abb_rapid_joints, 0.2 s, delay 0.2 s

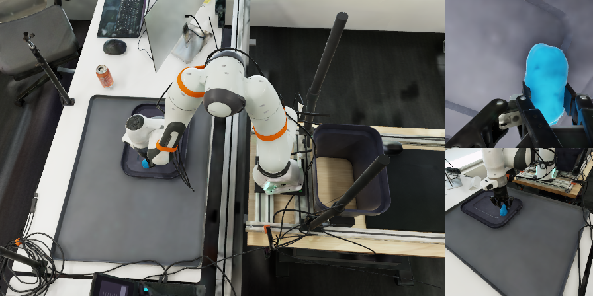R joints -13 23 9 -133 -10 156 -19, 24 523 38, 1 0 -100, -92 -40 -1, 36. Camera -618 160 1478, 45 3 -89, 7 -100 0
MoveAbsJ [-12.6,22.8,8.9,-132.5,-9.6,155.8,-18.7], vmax, fine, tool0;
g_MoveTo 36.2;

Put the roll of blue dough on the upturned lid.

MoveAbsJ [-12.6,22.8,8.9,-132.6,-9.6,155.9,-18.7], vmax, fine, tool0;
g_MoveTo 65.9;
